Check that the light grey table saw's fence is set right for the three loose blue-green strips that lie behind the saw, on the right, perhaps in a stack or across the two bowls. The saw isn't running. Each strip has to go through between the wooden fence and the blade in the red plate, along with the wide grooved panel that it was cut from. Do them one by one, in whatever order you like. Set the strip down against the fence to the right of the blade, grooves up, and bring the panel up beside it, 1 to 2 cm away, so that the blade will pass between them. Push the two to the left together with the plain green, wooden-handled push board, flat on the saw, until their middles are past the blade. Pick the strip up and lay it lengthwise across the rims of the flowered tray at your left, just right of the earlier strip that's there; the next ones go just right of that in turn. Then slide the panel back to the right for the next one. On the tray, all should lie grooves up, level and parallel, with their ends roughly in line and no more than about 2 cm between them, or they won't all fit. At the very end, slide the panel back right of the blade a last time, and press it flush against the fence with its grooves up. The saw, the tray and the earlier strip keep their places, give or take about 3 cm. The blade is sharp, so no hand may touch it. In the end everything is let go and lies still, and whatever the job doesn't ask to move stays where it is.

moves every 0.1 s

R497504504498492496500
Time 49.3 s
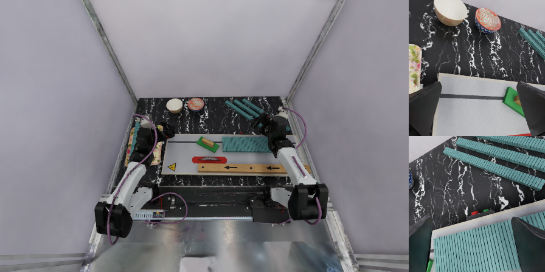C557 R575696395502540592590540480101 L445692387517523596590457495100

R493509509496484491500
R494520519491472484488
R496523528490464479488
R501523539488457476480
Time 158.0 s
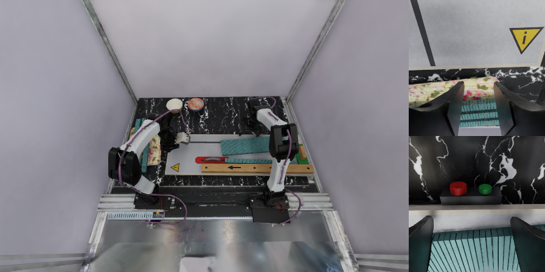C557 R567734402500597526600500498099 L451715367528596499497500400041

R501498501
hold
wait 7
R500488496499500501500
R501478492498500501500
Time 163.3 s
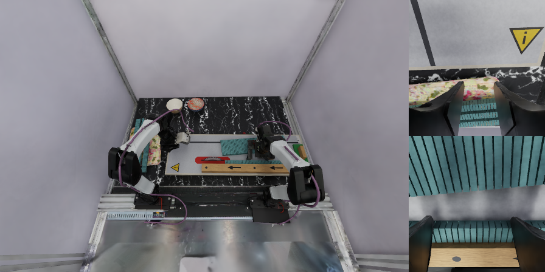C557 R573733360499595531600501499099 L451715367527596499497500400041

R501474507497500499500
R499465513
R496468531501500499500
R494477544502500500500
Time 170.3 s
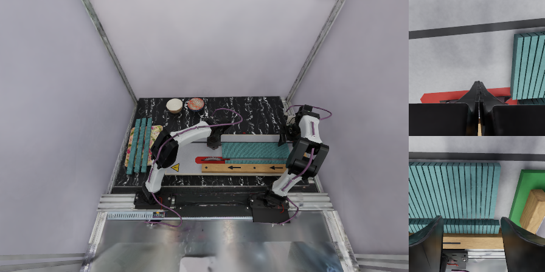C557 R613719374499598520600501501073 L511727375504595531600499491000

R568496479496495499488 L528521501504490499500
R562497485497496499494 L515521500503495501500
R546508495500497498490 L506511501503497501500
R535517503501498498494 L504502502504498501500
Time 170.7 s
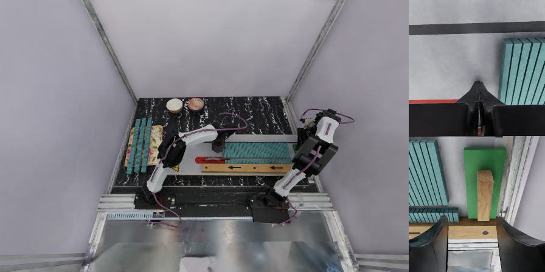C557 R635719366500599517600500499058 L517734373500595530600500498000

R520528507502498499489 L506498503504498501500
R513535510502499499493 L509498502504498501500
R505533506501499501491 L514498502504499501500
R502526503500500501500 L515499500503499502500
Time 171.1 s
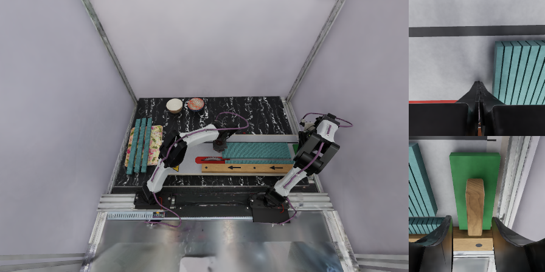C557 R637726366500599516600500500047 L520734374501595530600499499000

R503515505 L515500499503499502500
R503510505 L515500499503499503500
R503507506 L513500500503499503500
R502507505 L514500501503500502500
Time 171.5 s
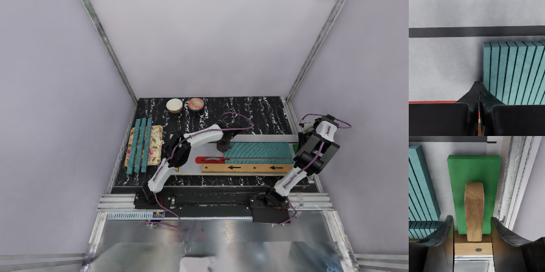C557 R637728366500599517600500500046 L525734374501595530600499499000

R502507504 L508497502504501501500
R502507504 L501495502504501501500
R501507503 L495490502504502501500
R501506502 L490486503503503501500
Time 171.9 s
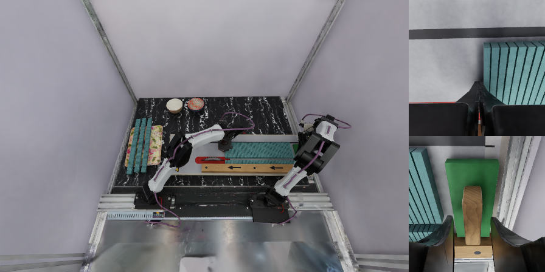C557 R638729367500599517600499500046 L526734374501595531600499498000

R500503501 L477474506504509500500
L466463506504514500500
L447451506505526499514
L439442508506535497505
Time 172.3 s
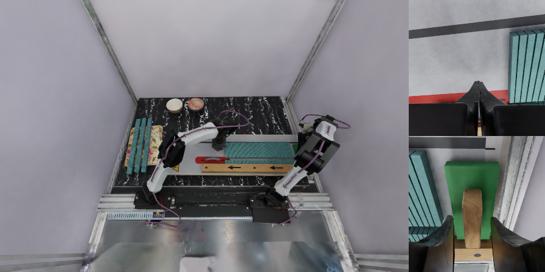C557 R638730367500599517600500500046 L514728374502596529599502485005

L432449503506547497508
L433458499506556497500
L436477493504561499512
L439490488502564502509
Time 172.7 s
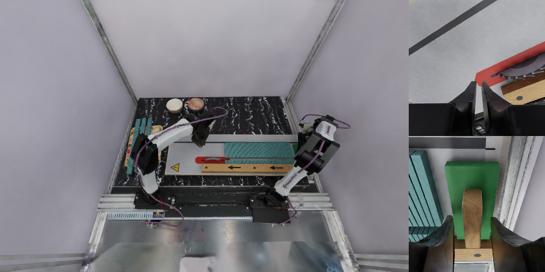C557 R638730367500599517600500500046 L490716372516595525584501445012

L444497486501565502515
L446499486501566501509
L445498485501564500515
L444497483500563500509
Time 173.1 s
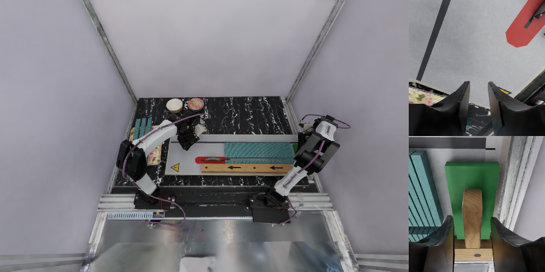C557 R638730367500599517600500500046 L474716370523596514549500413026

L449497484500556500513
L454498484500550500507
L468500489500535500508
L478501493500521499500
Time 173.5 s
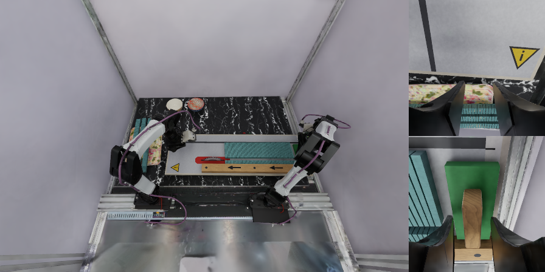C557 R638730367500599517600500500046 L457715368525597502507501400040

L491500495500512499500
L498500494499507498500
L501500493499505498500
L502500493499504498500
